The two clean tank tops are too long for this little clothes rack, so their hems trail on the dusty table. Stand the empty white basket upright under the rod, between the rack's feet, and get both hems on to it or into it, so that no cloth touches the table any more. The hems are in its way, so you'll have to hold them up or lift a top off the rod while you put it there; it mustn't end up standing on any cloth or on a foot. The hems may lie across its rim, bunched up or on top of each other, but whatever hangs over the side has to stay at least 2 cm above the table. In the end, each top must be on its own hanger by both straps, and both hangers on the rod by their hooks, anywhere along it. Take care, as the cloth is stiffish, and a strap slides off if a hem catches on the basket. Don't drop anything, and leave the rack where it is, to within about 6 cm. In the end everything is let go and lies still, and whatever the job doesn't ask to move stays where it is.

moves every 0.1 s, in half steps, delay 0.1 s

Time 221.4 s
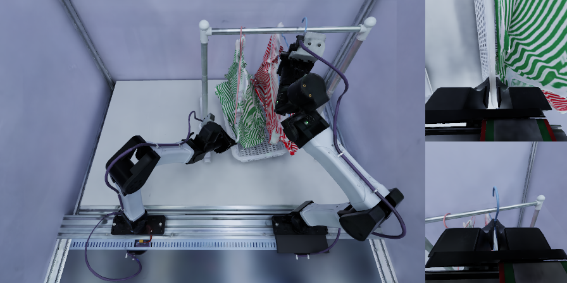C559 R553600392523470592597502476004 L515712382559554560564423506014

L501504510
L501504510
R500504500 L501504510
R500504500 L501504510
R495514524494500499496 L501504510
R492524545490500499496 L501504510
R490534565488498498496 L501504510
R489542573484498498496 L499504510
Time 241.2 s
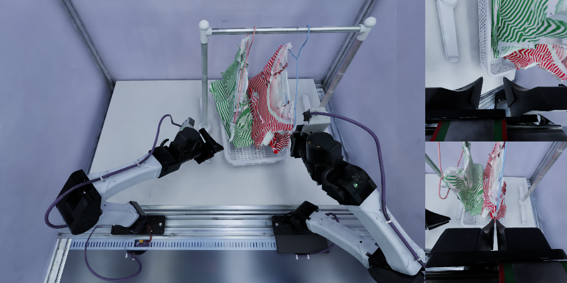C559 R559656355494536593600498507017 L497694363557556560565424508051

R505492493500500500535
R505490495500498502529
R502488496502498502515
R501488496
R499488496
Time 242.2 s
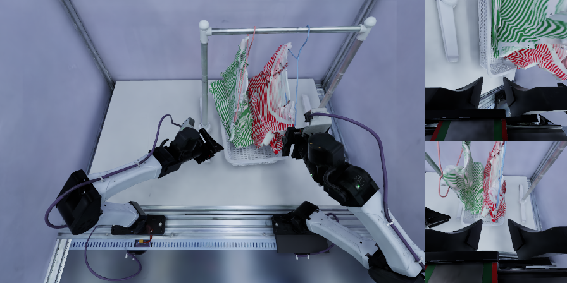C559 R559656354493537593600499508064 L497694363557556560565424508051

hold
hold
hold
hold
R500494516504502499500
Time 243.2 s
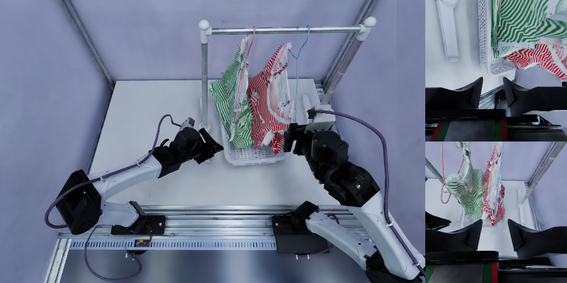C559 R561652356495532595600499506064 L497694363557556560565424508051

R489508535
R490508531
R490506527506500501500
R492506529506502501500
R490508531506502501500
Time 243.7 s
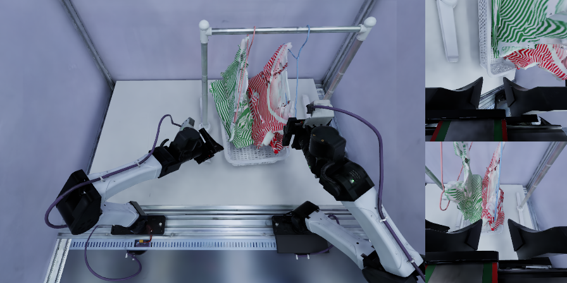C559 R561651361497528596600498504064 L497694363557556560565424508051

R490508531506502499500
R492510527
R493512521
R496512516
R494516513500500500495
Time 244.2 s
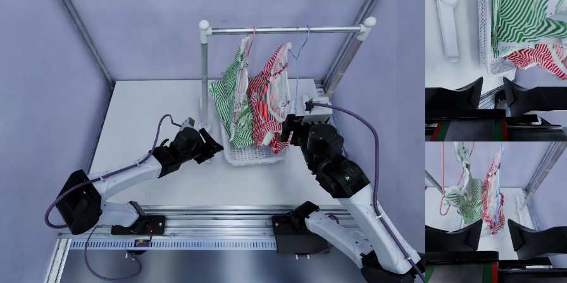C559 R560650364498525597600498503064 L497694363557556560565424508051

R494518511498500500495
R493518511498500500492
R495514507498500500492
R495508505500500500492
R498502502500500500492
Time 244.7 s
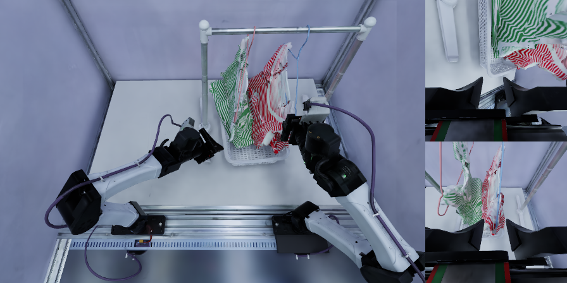C559 R560652365498525597600498503054 L497694363557556560565424508051

R498500500500500502492
R500498500500500500492
R500498500500500500492
R500498500500500500492
R500498500500500500495
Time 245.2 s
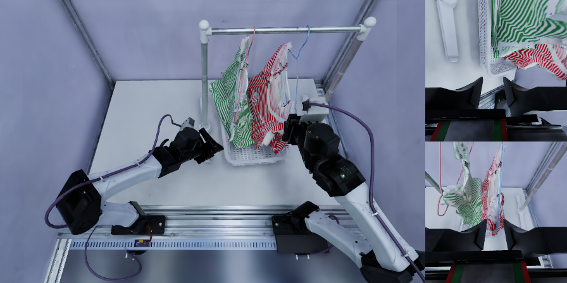C559 R559652365498525597600498503039 L497694363557556560565424508051

hold
hold
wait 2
R500498498500500502495
R500498498500500502495
R500498498500500500492
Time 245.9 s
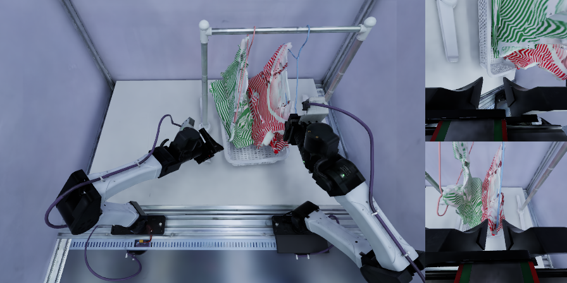C559 R559652365498526597600498503034 L497694363557556560565424508051

R500498498500500500493
R500498498500500500495
hold
hold
hold
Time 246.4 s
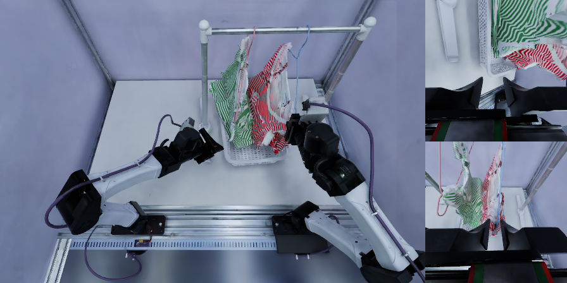C559 R559652365498526597600498503026 L497694363557556560565424508051

hold
R500498498500500500495
R502498498500500500495
R502498500500500500492
R502498500500500500493
R500498500500500500495
hold
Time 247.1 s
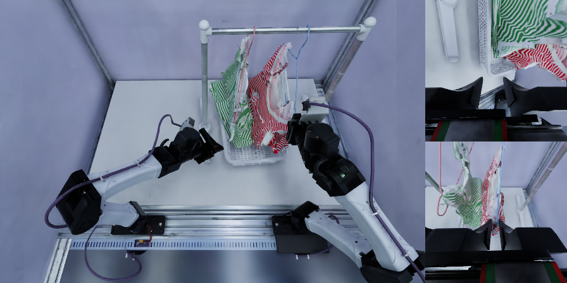C559 R559652365498525597600498503018 L497694363557556560565424508051

hold
hold
R500502500500500500495
R500502500500500500506
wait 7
R500490502494500501500
R501480504488500500500
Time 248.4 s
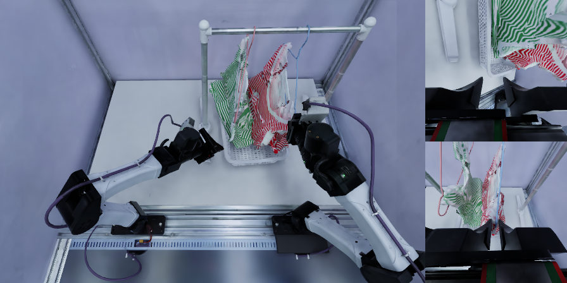C559 R559652365498526597600498503017 L497694363557556560565424508051

R501470508484500500500
R500470512480502501500
R500478516476502501500
R501482520474504501500
R505484525474504501500
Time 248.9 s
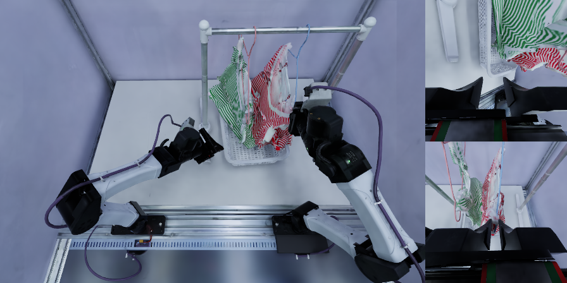C559 R560644369500535594600497501017 L497694363557556560565424508051

R505486525473504503500
R507490527473504503500
R504492529473504503500
R505492527475504503500
R503494523479504503500
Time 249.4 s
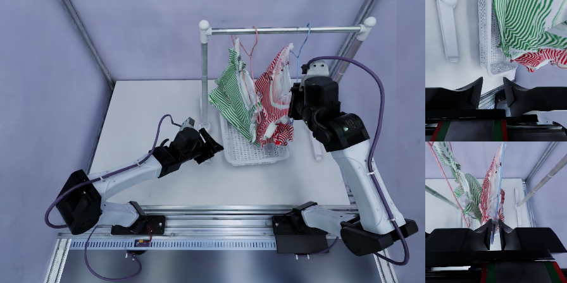C559 R560642376503549587600497499017 L497694363557556560565424508051

R504500517481504504500
R505504511484504502500
R505502509486504502500
R505504511486504502500
R505504507488504502500
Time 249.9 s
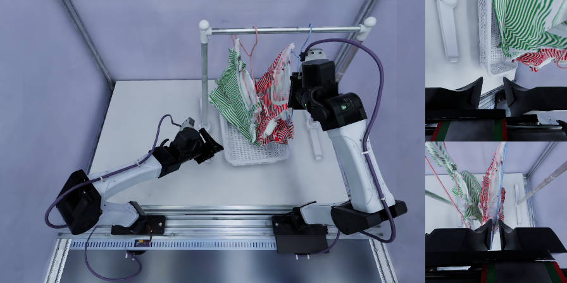C559 R560641381504557582600497497017 L497694363557556560565424508051

R505510505492504503500
R506514503494502501500
R504514502
R504514502
R502514500
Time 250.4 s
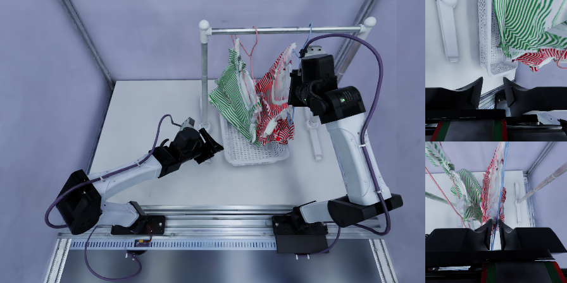C559 R561641383504559580600497496017 L497694363557556560565424508051

R502514500
R502514502
R502512502
R502512502
R502510502
R502506502
hold
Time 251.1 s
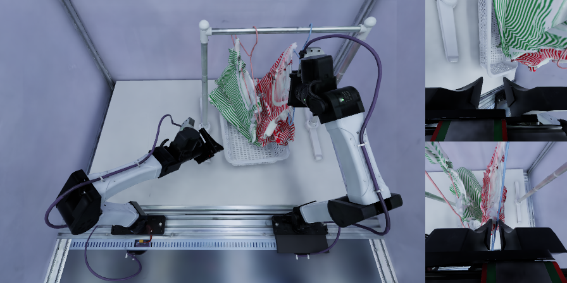C559 R561643383505561579600497496017 L497694363557556560565424508051

hold
hold
hold
R509502495506494501500
R519506490510488501500
R528508483514482502500
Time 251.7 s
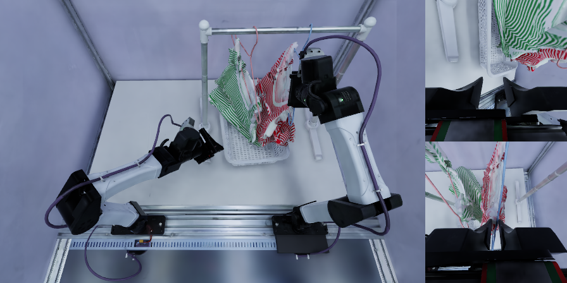C559 R562644383504561579600498496017 L497694363557556560565424508051

R529494478518478500500
R519494478516474498500
R510498483514474498500
R505498493514476498500
R498498498510480497500
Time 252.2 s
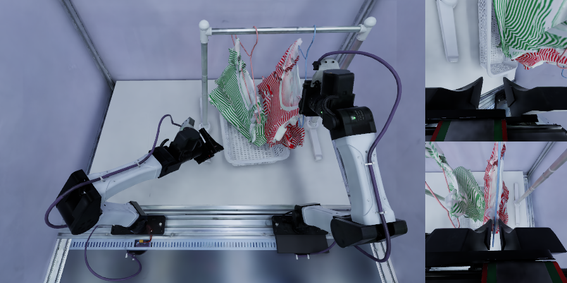C559 R569647379498555583600500502017 L497694363557556560565424508051

R499498496509482495500
R501498496509484495500
R505500493508484497500
R507502491508484497500
R505502493507486495500
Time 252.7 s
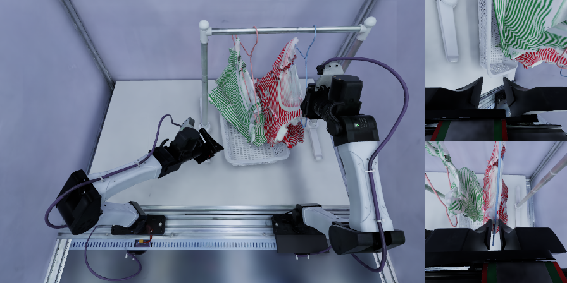C559 R571647378492551586600501508017 L497694363557556560565424508051

R501500496505488495500
R496500498503490494500
R498500498503492494500
R498500498503492494500
R498498498503494494500
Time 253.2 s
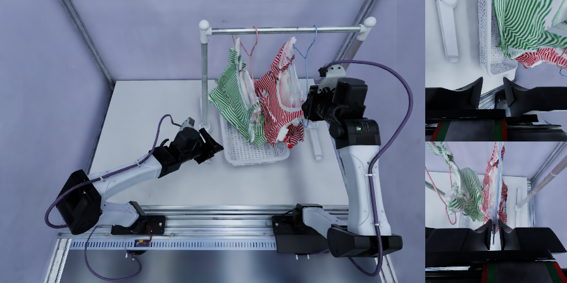C559 R571648378489549586599501512017 L497694363557556560565424508051

R498498498501496494500
hold
hold
hold
hold
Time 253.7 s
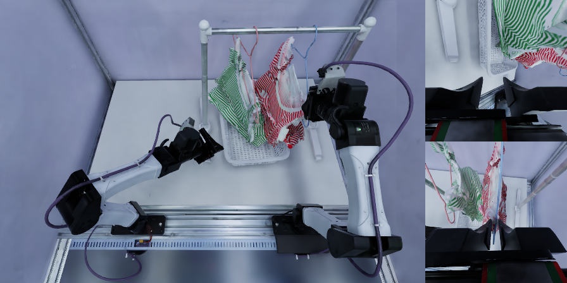C559 R571648378488549586599499514017 L497694363557556560565424508051

hold
hold
R500498498500500500514
R500498498500500500509
R500498498500500502506
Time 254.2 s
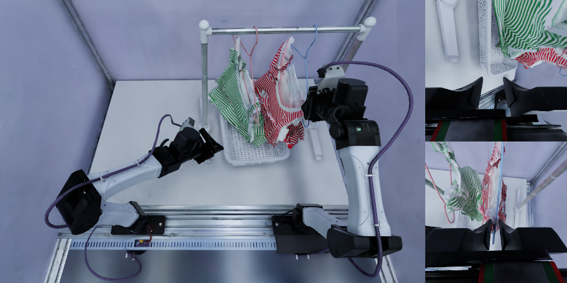C559 R571648378488549586599498515028 L497694363557556560565424508051

hold
hold
hold
hold
R498498500500500502510
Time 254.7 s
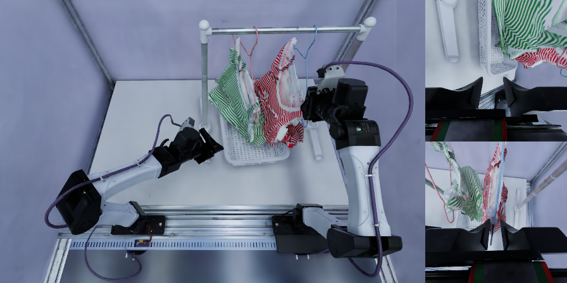C559 R571648378488549586599498515026 L497694363557556560565424508051

R498498500500502502510
R498496500502500502508
R500496500
R502496500
R498496502
R500482484
R504466468
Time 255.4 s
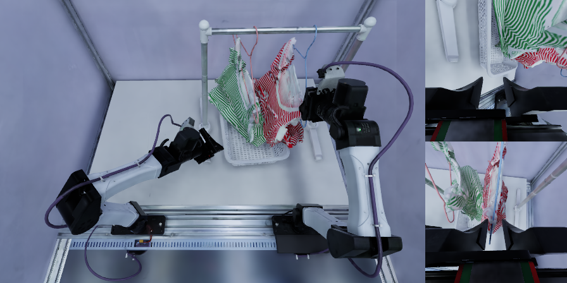C559 R571648377488550586599499514035 L497694363557556560565424508051

R504452454
R507446446
R504452456508504499500
R500462468516506500500
R498466484526510501500
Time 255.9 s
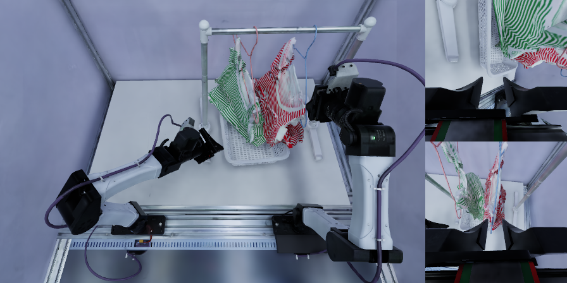C559 R572637370489544589599499513035 L497694363557556560565424508051

R500462498534514502500
R502458516540518503500
R506452531544520504500
R505446551548524502500
R507450568548528502500
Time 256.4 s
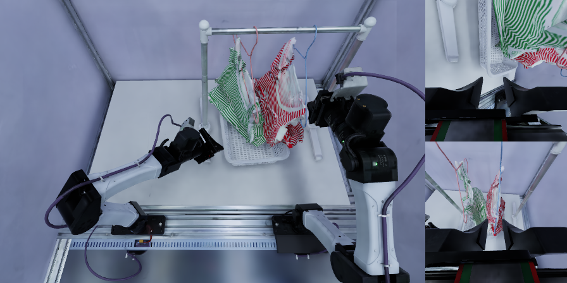C559 R570628367492523597600498509035 L497694363557556560565424508051

R506452581546530500500
R510454582542530499500
R512456578538530501500
R515470558528524500500
R512478546525520497500
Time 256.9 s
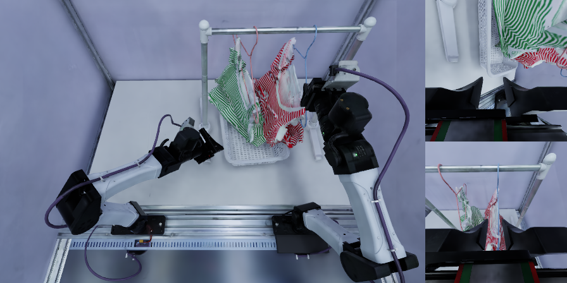C559 R568622379502501600600499498035 L497694363557556560565424508051

R511482538521518497500
R508484533519516494500
R504488533515514496500
R504498531511512493500
R504502529509512495500
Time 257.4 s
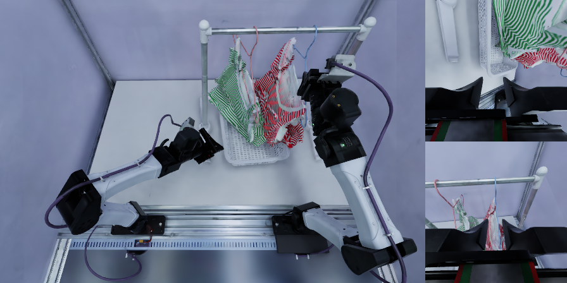C559 R568618385510490599600500490035 L497694363558556560565424508051

R504504529509510493500
R502506529507510493500
R501510524505508495500
R502512518503508494500
R502516512501506494500
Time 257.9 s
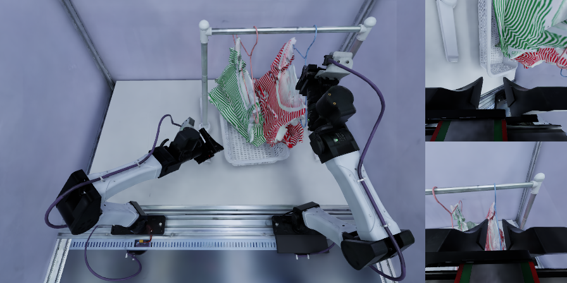C559 R568616388513484598599500487035 L497694363558556560565424508051

R503518510499506494500
R501520510497504494500
R501520510497504494500
R501520510495502495500
R499514508
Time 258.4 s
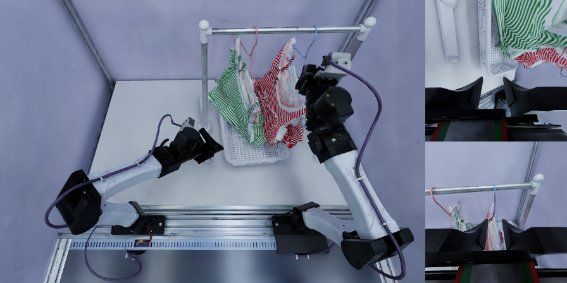C559 R568617389514483598599499485035 L497694363558556560565424508051

R499506504
hold
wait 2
R503504525500506498500
R504506551499514496500
R507506571499518494500
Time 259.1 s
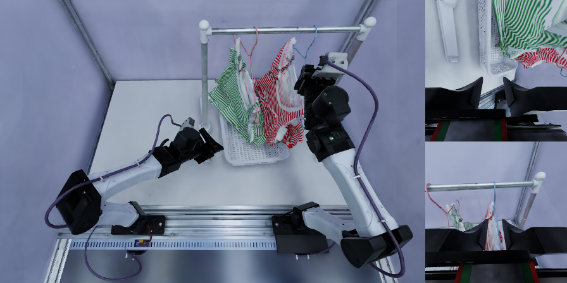C559 R569618391516485598599497484035 L497694363558556560565424508051

R510498576501520494500
R510480548506514497500
R518456529514510500492
R520438519520506503492
R519440525518504504494
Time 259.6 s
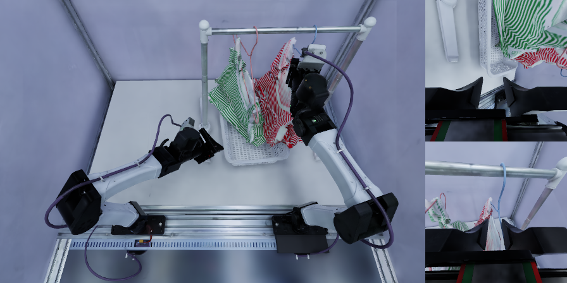C559 R568626404522491597597490477031 L497694363558556560565424508051

R517456522512502504500
R516468520510500503500
R512466516510500503500
R510464517510498503500
R508462519510496503500
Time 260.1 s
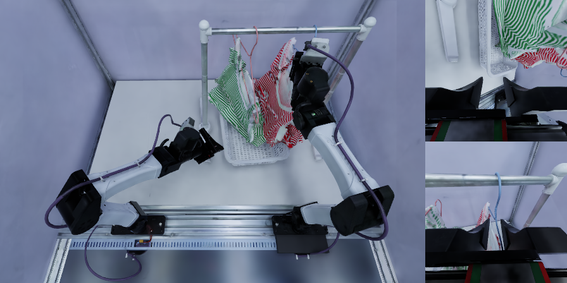C559 R571624409526489596596491473028 L497694363558556560565424508051

R508464517510496503500
R508466517510496503500
R504466515512496504500
R503464508512496504500
R501464504512496504500
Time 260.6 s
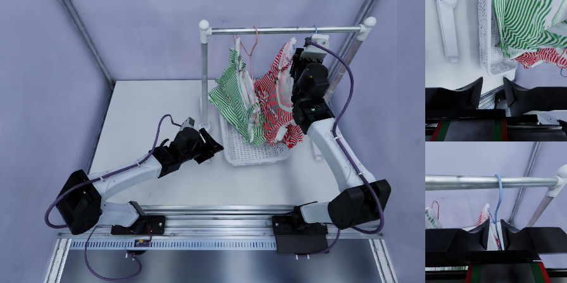C559 R572625412526489596596491473028 L497694363558556560565424508051

R502462500512496504500
R504462501510496503500
R502464500510496503483
R502468498508498503483
R500484500506498503488
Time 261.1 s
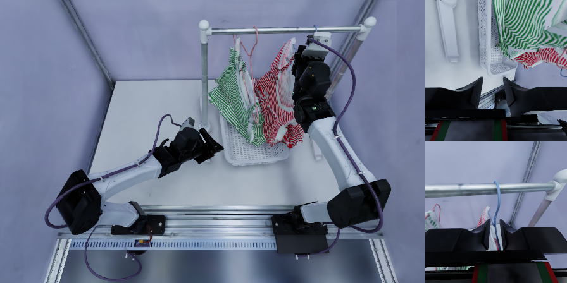C559 R572620412525485596596492474012 L497694363558556560565424508051

R498496500
hold
hold
R500504500
R500504500
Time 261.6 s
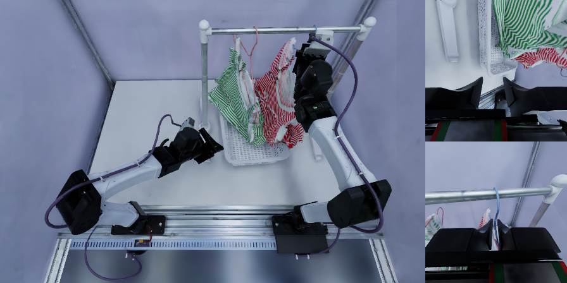C559 R572619412524484596596493474011 L497694363558556560565424508051

R502504500
hold
hold
R500504500498500500495
R500504500498500500495
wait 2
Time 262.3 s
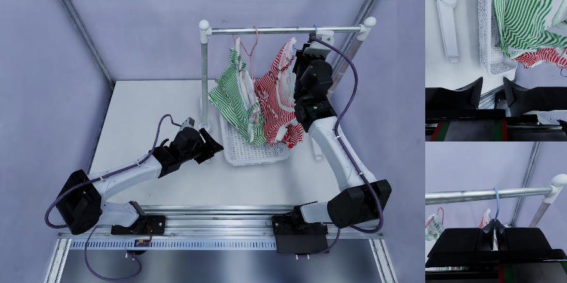C559 R572619412524484596596494474005 L497694363558556560565424508051

hold
hold
R500504500498500500495
R500504500498500500495
hold
hold
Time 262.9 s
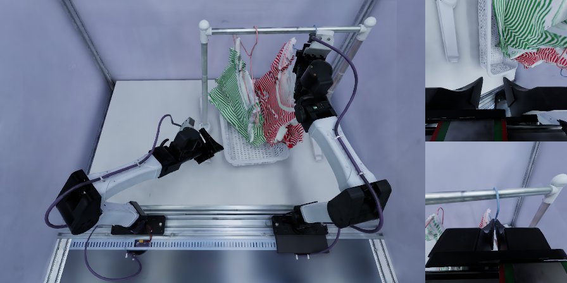C559 R572619412524484596597494475004 L497694363558556560565424508051

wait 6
R496500501500496500496
R492496501504490501496
R486494502504486499496
R479494503506480499496
R471494502508476499496
R468494500508472501496
R466494498508472501496
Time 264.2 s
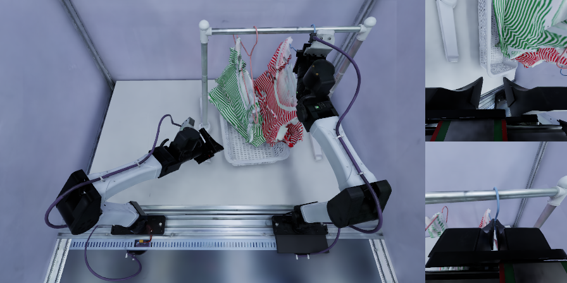C559 R570619413516483597598494483004 L497694363558556560565424508051

R464494497508472501496
R466494496508476501496
R468494496508476501496
R468494496510476501496
R470494496510478499496
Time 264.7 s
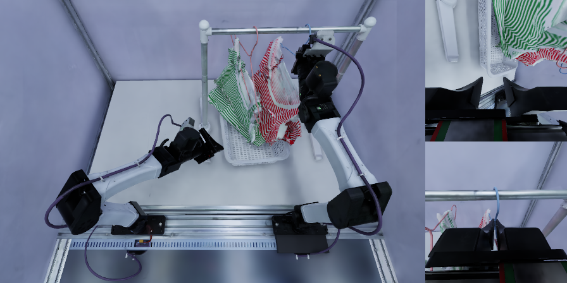C559 R567619414506482598600495493004 L497694363558556560565424508051

R476494497508484499496
R480494495506488499496
R486494496506492501496
R491494495506494501496
R493494495506496501496
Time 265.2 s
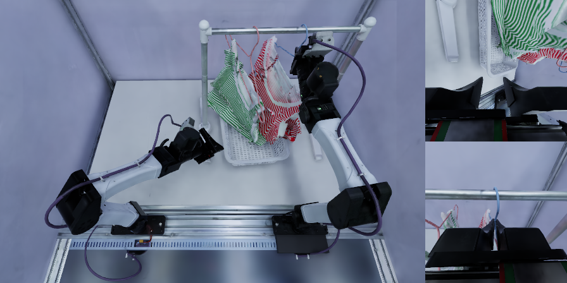C559 R564619414499481598600495500004 L497694363558556560565424508051

R493494495506496501496
R495494495
R497494496
R498494498
R500494498
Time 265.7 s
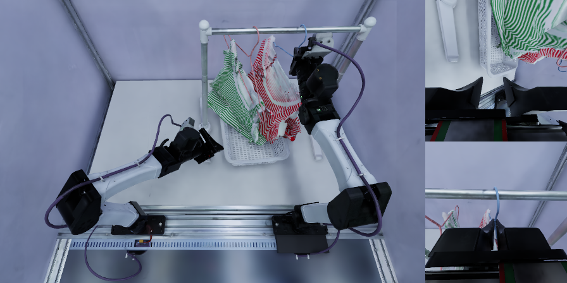C559 R563619414497479598600496502004 L497694363558556560565424508051

R500494498
R500494498
R500494498
R500494498
R500494498
R500496498
R500496498
R500496498
R510496497500510500496
R521496497500520500496
R531498496498528500496
R537498497498532498496
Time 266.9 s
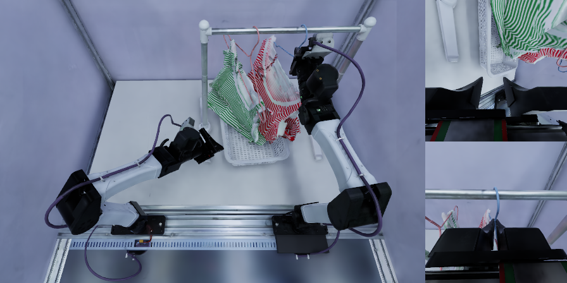C559 R564619414500479598600496500004 L497694363558556560565424508051

R533498496498528498496
R533498496497526496496
R533500496495526495496
R529500498493524495496
R531502498491524495496
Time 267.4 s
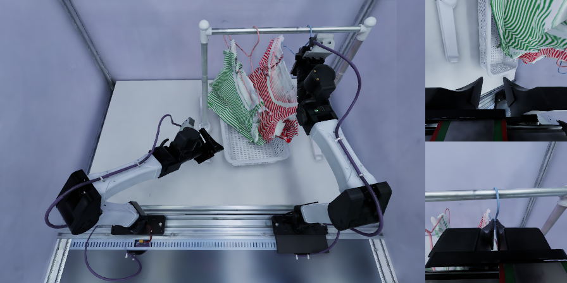C559 R567619413511479597599497488004 L497694363558556560565424508051

R533504496488526496496
R529506498489524494496
R522506499491518495496
R518506502491514495496
R518508502491512495496
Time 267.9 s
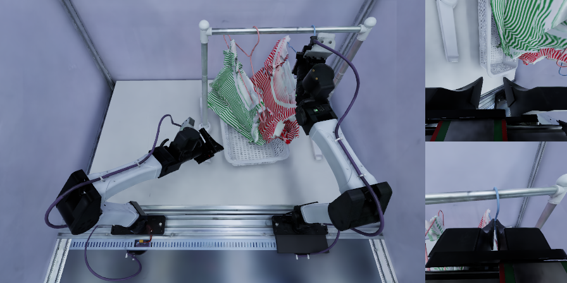C559 R570619412518480596598497481004 L497694363558556560565424508051

R516508504491512495496
R516508504491512495496
R514508504493510495496
R505508505494504497496
R499508506
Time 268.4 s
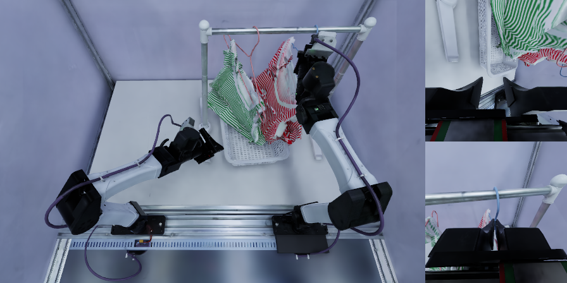C559 R572619411523482596597495476004 L497694363558556560565424508051

R497506506
R498506504
R496504503
R496504501
R496504501
R498504502
R496504501
R496504501
R496504501
R498504502
R498504502
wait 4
R500506502
R500508502
R498508502498500500531
R498510502498500500531
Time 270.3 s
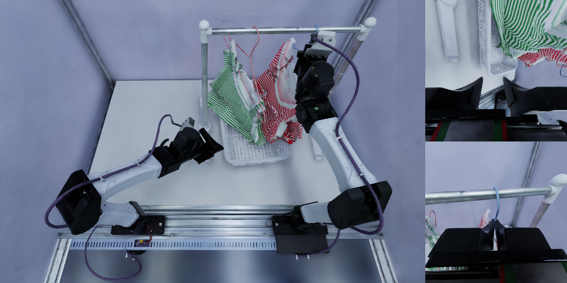C559 R572619412523483596597494475006 L497694363558556560565424508051

R498508502500500500526
hold
hold
hold
hold
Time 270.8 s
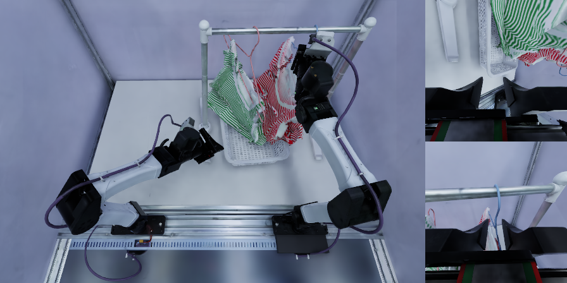C559 R572621412523485596597494476034 L497694363558556560565424508051

R494484469
R487470442
R482458417
R487446399504502501508
R495450397502506500508
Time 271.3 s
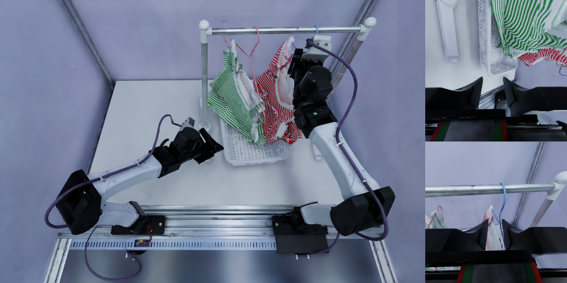C559 R568619406519484597598494479035 L497694363558556560565424508051

R498466405496508498506
R497478411493510495519
R497484413493510495518
R501482415493512495513
R508484435495512495500
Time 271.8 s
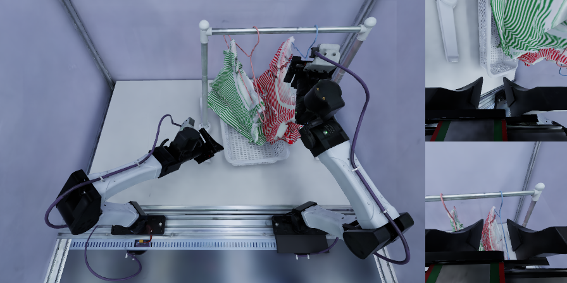C559 R562611389518481597598496481059 L497694363558556560565424508051

R513486443495514495518
R514486451495512495518
R510484453494510497513
R512480453496508498500
R518476456498510498500
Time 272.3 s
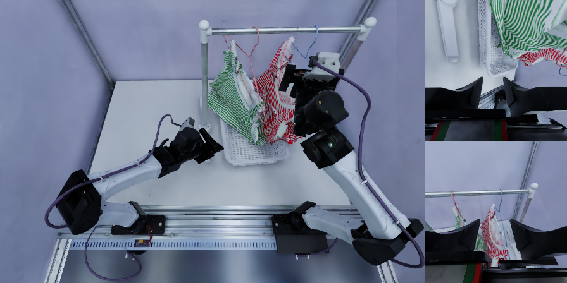C559 R560609380518483597598494480077 L497694363558556560565424508051

R519476462500510498500
R518476466500510498500
R518476468500508500500
R516476468500508500500
R516476468500506500500
